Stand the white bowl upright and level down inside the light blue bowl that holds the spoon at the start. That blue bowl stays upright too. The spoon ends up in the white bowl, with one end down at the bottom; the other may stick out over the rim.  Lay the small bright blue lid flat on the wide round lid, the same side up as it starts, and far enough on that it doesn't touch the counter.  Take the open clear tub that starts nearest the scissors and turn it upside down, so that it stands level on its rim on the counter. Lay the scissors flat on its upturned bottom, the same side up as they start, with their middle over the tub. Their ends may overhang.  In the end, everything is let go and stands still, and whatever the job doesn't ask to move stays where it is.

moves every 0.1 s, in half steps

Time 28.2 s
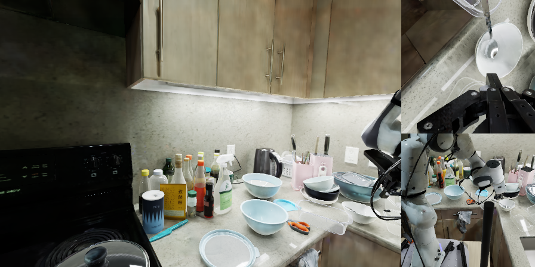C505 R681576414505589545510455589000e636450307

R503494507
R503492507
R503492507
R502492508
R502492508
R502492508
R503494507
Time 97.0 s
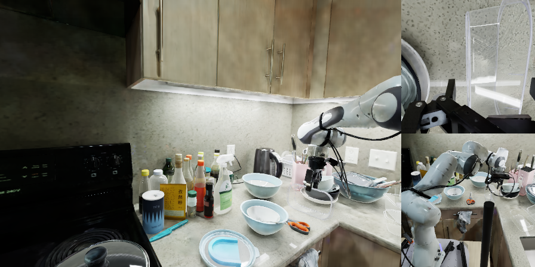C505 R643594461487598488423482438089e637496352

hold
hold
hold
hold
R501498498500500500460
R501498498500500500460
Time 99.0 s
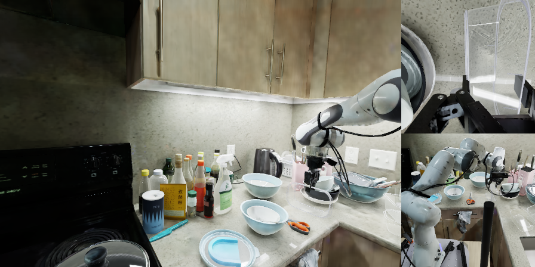C505 R642593463495600497423495436058e634489350

R491470473533504454490
R491474469533504454490
R494478468534504455490
R495482469536504456490
R493486472535502458490
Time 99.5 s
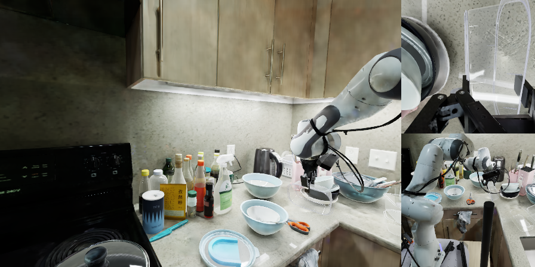C505 R641590461521597515425525439058e623477343

R490488475537502459490
R485492479537500462490
R482496484537500462490
R481500486539498463490
R479504492539498463490
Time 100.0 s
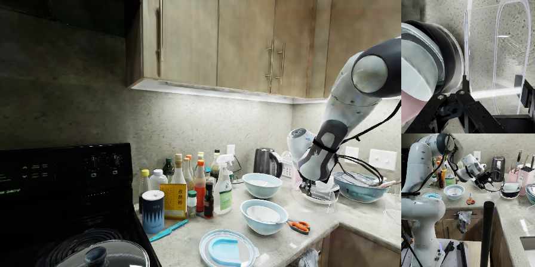C505 R641590457548581535438559449058e606475337

R476514497539498463490
R475522503537496462490
R476528509537494462490
R477530514536494464490
R480524518529494471490
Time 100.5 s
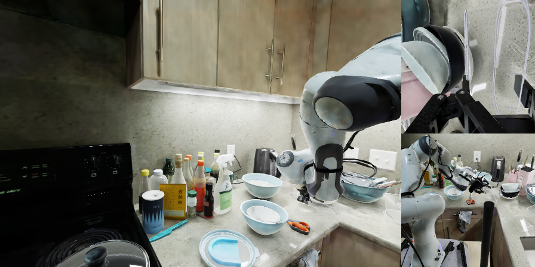C505 R639595453565559547453581463058e583486334

R480520521525492475490
R484514523520492482490
R484510526519490484490
R483510527518490485490
R480512525517490484490
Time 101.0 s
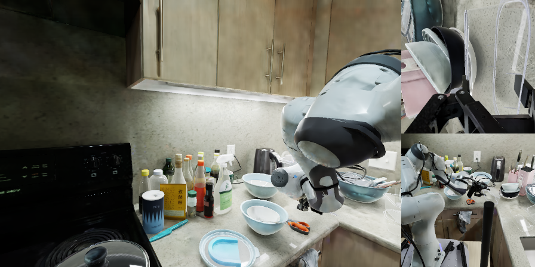C505 R639598452571547552463588472058e571499331

R478512524517490484490
R478508524512490488490
R479502522510492492490
R480500521508492495490
R483498520505492496490
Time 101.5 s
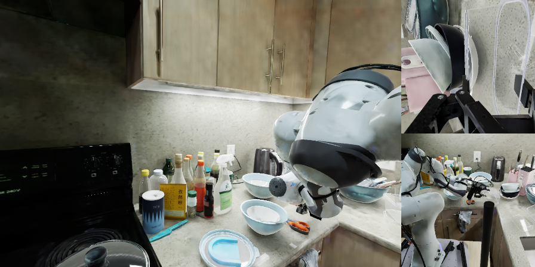C505 R638600453573541555467591475058e567506330

R481498519504494498490
R482498517504494498490
R483498516504494498490
R489498510
R495498504
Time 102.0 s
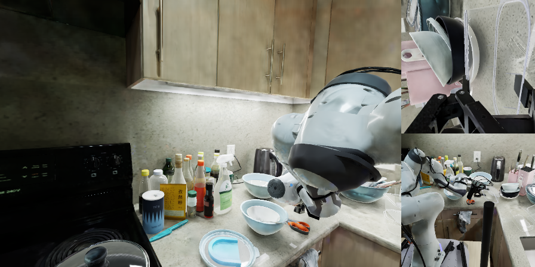C505 R636600455572539557469592476058e567507330

hold
hold
hold
hold
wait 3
R500502500499500502514
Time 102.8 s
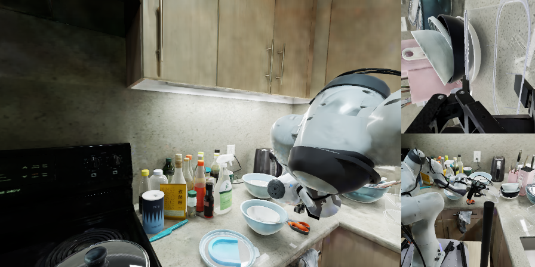C505 R636600455572539558470592476058e566508329

R501502498499500502514
R501502498499500502514
R501502498499500502508
hold
R501504498
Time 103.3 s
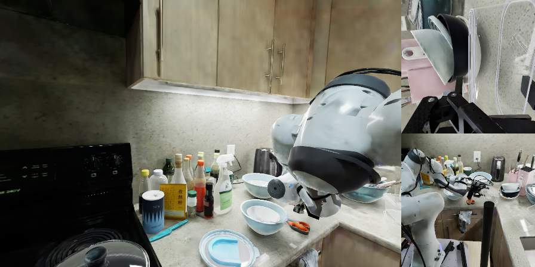C505 R636599456572539558470592476072e566508329

R502502497
R502502497
hold
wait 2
R500506500498500503516
R500510500496500507516
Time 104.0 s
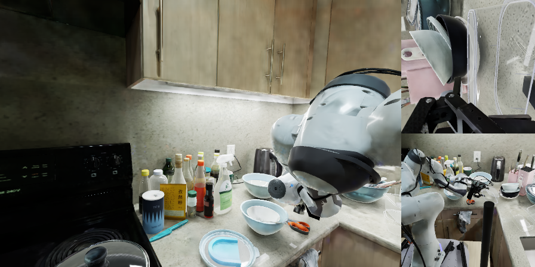C505 R636600455571540558469592475080e567508330

R502518501489500514513
R502526501484502518500
R497526498477502526500
R488520497474502531500
R475512494471502536500
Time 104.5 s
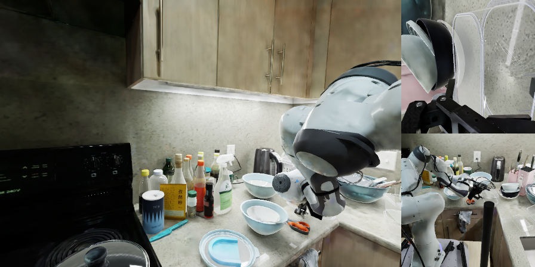C505 R637605454567552553459585467088e574501334

R467508489470500538500
R465490488469500539500
R467472485466500540500
R472430481466500540500
R475394475464500539500
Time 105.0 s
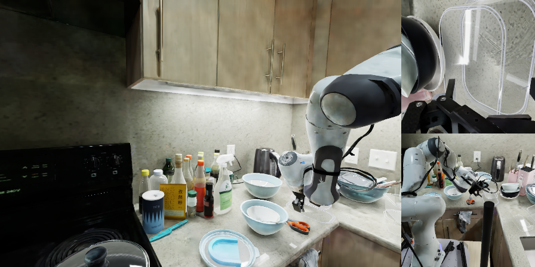C505 R634602455551574543441567454088e594484338

R473374467463500541472
R469372455462500540472
R460414435462502540475
R449458419462506540486
R438512406463510541500
